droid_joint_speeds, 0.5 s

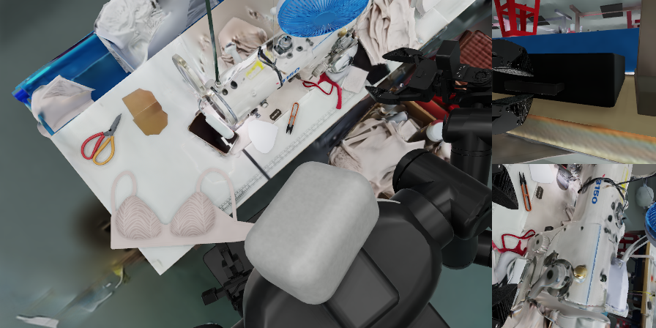R joints 31 -7 -60 -140 -2 43 77, 271 -445 193, 77 29 -57, 36 -93 1, 92. L joints 23 4 -18 -52 95 -7 -77, 221 137 -70, 97 -17 18, -17 4 98, 23. Camera 156 56 1075, 14 -11 -99, -61 -79 0

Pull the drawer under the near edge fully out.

[0.00, 0.00, 0.00, 0.00, 0.00, 0.00, 0.00, 0.00, -0.01, 0.09, -0.18, -0.07, 0.17, -0.10, 0.04, 1.00]
